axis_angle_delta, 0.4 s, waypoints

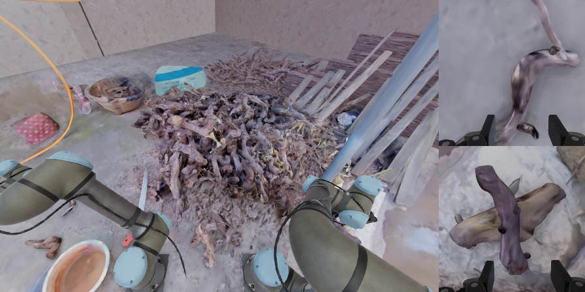R 214 -671 240, -1 -16 -99, -15 98 -16, 60. L 373 871 165, 6 -9 -99, -83 54 -10, 56. Camera -114 -67 1073, 70 0 -71, 0 -100 0

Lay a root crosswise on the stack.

right position: 0.3 -1.4 -2.6; rotation: 0.19 -0.04 -0.98 2.5; gripper: 6.1
left position: 0.0 0.0 0.0; gripper: 5.6
